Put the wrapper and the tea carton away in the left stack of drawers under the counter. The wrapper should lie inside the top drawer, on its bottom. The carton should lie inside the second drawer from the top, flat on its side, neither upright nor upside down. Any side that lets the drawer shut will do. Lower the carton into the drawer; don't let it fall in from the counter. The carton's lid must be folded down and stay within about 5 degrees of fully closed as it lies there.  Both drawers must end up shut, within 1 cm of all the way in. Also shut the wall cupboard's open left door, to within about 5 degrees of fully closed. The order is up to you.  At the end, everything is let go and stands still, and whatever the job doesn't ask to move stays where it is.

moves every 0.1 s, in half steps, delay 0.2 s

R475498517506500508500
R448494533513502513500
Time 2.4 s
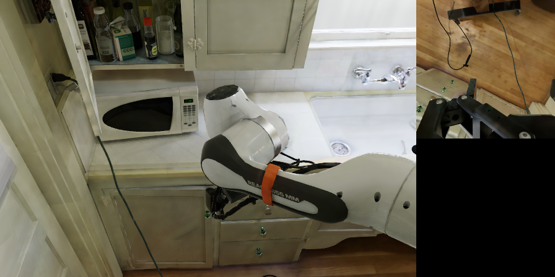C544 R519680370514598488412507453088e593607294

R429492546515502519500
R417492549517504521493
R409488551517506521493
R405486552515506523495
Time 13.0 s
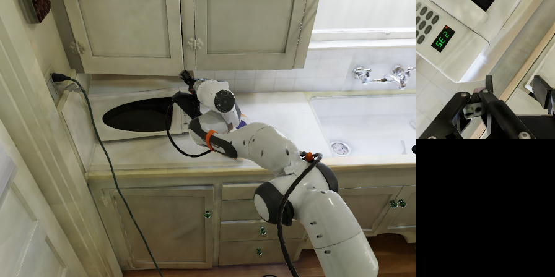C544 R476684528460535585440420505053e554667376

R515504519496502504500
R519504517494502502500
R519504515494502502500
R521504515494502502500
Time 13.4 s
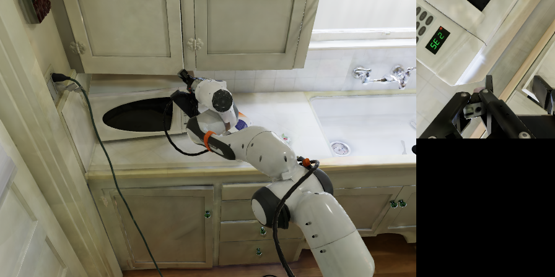C544 R475684529460534585441419504053e553673377

R519502513
R515504509
R506504504
hold
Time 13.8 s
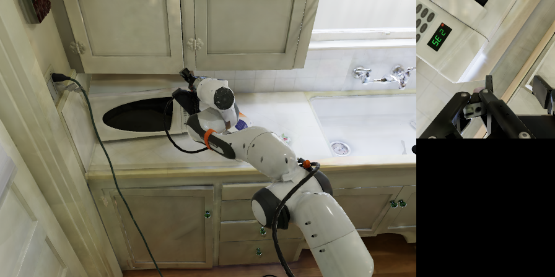C544 R477684531460535585442419507053e554675377

R496502496
R496500496
R498498498
hold
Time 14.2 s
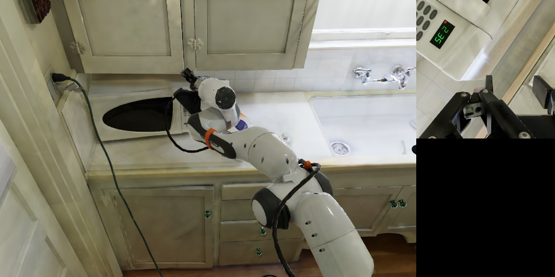C544 R477684531460536585442419507053e554675378

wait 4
R509500483496498494500
R514502473494496492500
R531506448487494485500
R546504425481492479500
R546504427483494481500
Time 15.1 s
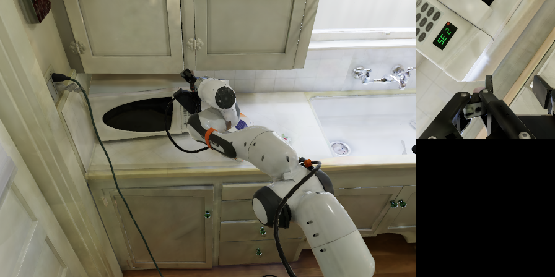C544 R478685530460538583440421508053e555669376

R553506413481492479500
R558516398479490475500
R566524388474490471500
R558522402479492475500
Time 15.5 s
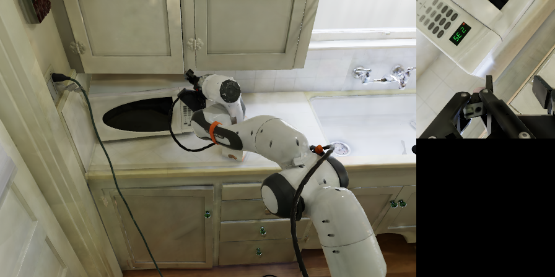C544 R482684522461547579433426511053e559653372

R562522400478492473500
R566528396476492471500
R574534392476490469500
R565526410481492475500
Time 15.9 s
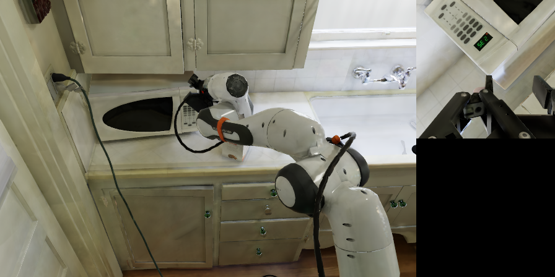C544 R488687512463559572425435515053e564639366

R569528412483492477500
R573534412485490477500
R579540405483490475500
R569534418487492481500
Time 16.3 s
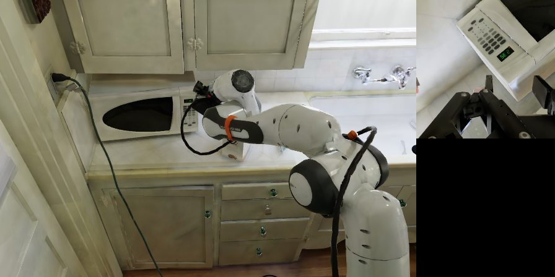C544 R495690502467569564418445517053e569631360

R571534418485492481500
R573540416485490481500
R579546413483490481500
R570536426487492485500
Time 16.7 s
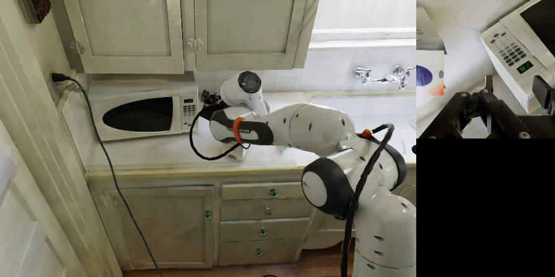C544 R503695493470576558413454515053e573625355

R570536424487492483500
R573540420485492483500
R577544415485490481500
R570536428487494485500
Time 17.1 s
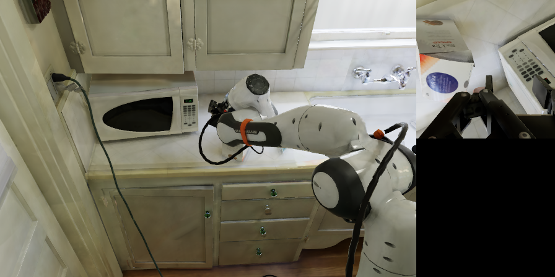C544 R511701486473582551409462513053e576621351

R572536428487494483505
R574540424487492483505
R577546419485490481500
R568538432487492485500
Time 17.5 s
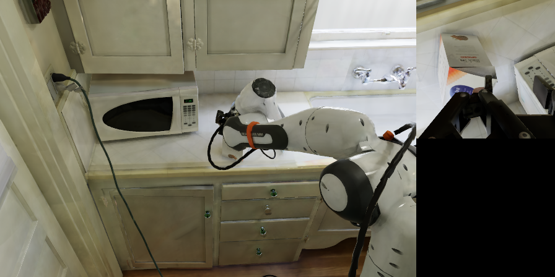C544 R518708478477587544405470511058e578619347

R570542434487492483500
R572546434487492481500
R576554431485490479500
R567544442489494483500
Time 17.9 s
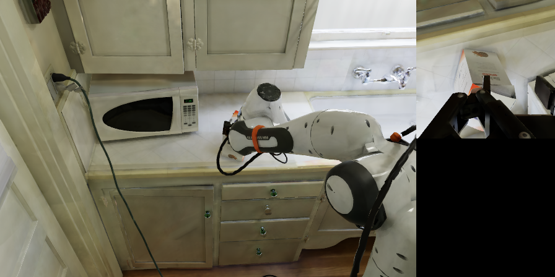C544 R526715470482591537403478507058e580617345

R569548446489494483500
R575554448489492481500
R581564447487490477500
R574552458491492478500
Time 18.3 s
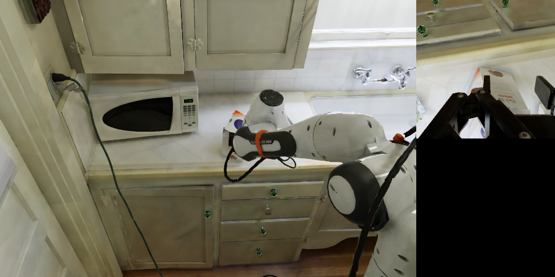C544 R532723464486595529401484503058e581616344

R570556464497496484500
R568566470501498488500
R572578472505498490500
R563568480508500492500
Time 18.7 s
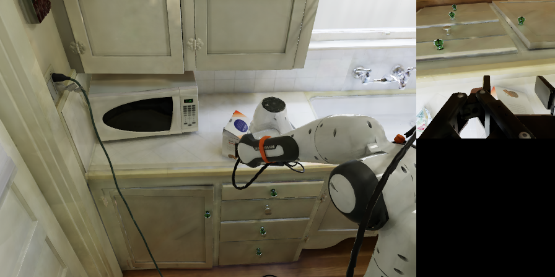C544 R539732458491597524400491500058e581617344

R557574485508500494500
R553578489508498496500
R553586489510498495500
R548572491508500496500
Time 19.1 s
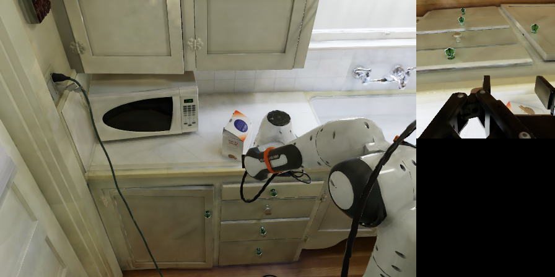C544 R545742456493597525400493499058e582618347

R544576495508500496500
R540578500508500496500
R540586502508500498500
R532574500508502498500
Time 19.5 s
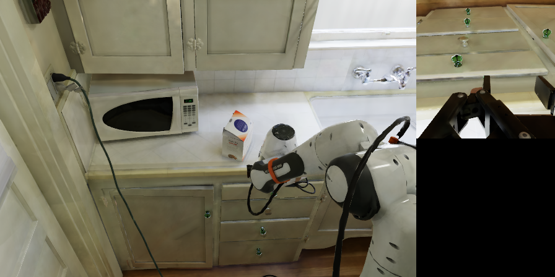C544 R551753455494596526400495497058e583621352

R528578500508502498500
R528582500508502498500
R528588502508502498500
R522574503508502500500
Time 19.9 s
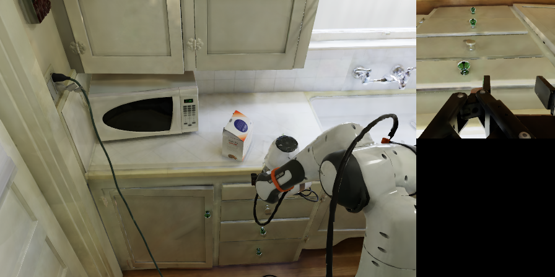C544 R556765456495596527400496496058e582626358

R522576507508502500500
R525578511508502500500
R527586512508502500500
R521572511508502500500
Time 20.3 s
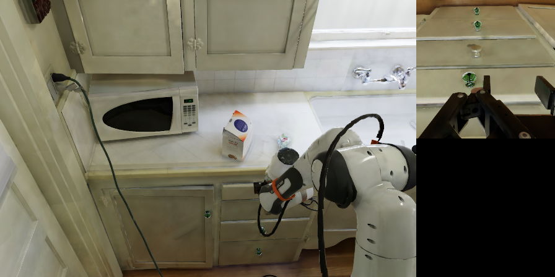C544 R560777455496596529400497495058e581633365

R521578511508502500500
R521582511508502500500
R525588511508502500500
R521574511508502500500
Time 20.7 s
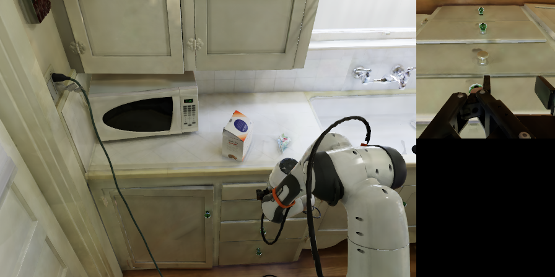C544 R564788456497595530400498495058e579641371

R521576511508500502500
R521580513508500502500
R525588513508500502500
R521574513508500500500
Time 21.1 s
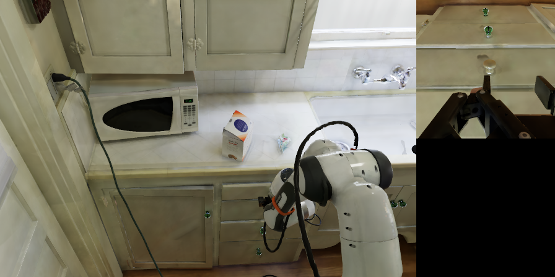C544 R567800457497595532400499495058e578650377

R517576521510498499500
R514578529512498501500
R512580535512498501500
R509584546514498501500
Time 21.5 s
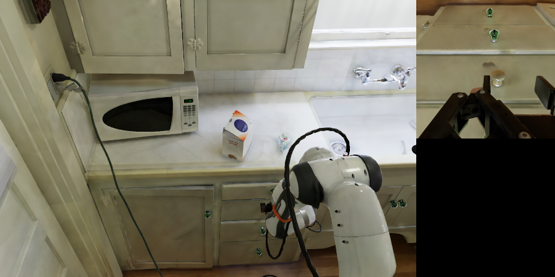C544 R570811458498594533400500494058e577661381

R505584556518500503500
R501572554518500503500
R499564554518502503500
R497554552516502503500
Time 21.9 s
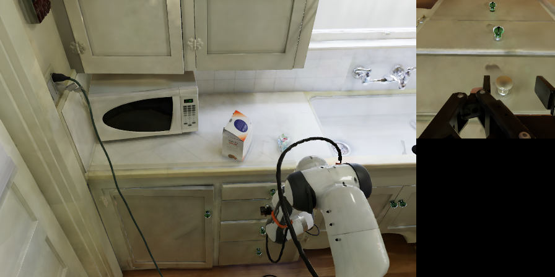C544 R571822464498593538400500493058e577673384

R497544548514502503500
R497534544514502503500
R500524532512502503500
R502518528510502501500
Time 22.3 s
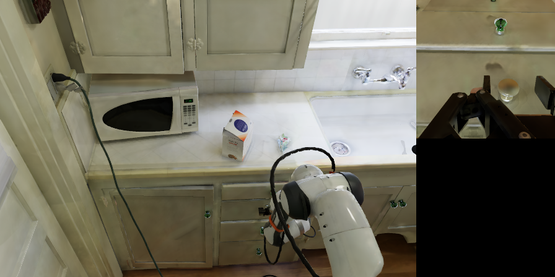C544 R571830470497591542400500493058e576683386

R501514524510502501500
R501512524510502501500
R501512522510502501500
R501514520508502504500
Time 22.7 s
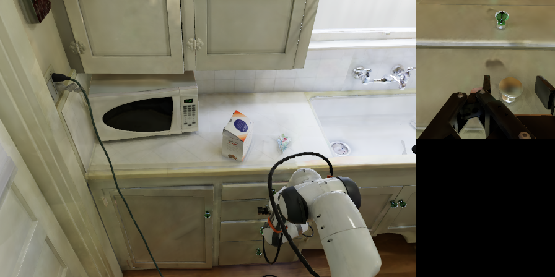C544 R571832473497590544400500493058e576688386

R501512518508502504500
R503512516508502504500
R505508512506502502500
R506506508506502502500
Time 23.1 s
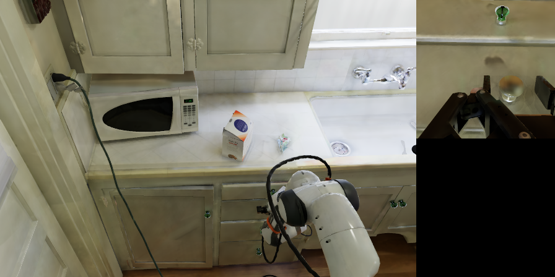C544 R570833476497589546400500493058e576691386

R506504506506502502460
R506502504506502502460
R506500502504502502460
R504500502504502504460
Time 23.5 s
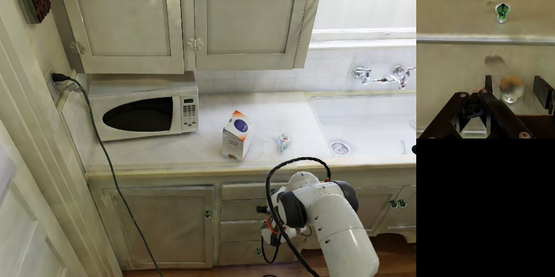C544 R570834476497589546400501493044e576692386

R504500502504502504465
R504500502504502502468
R504500502502502502468
R504500502502502502468
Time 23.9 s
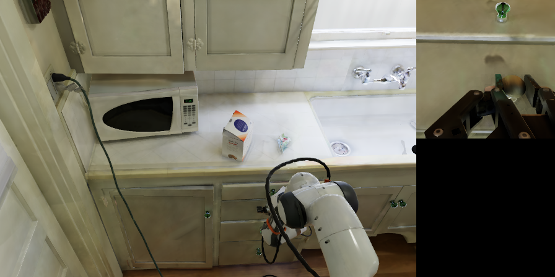C544 R570834477497588547400500493032e576693386

R506500502
R506500502
R506500502
R506500502
R506500502
R506500502
R506500502
R506500502
R506500502
R506500502
R504500502
R506500502
R506500502
R506500502
R506500502
R506500502
R506500502
R506500472496502502490
R509500441492502500490
R510500427492502500490
R510500399486504501490
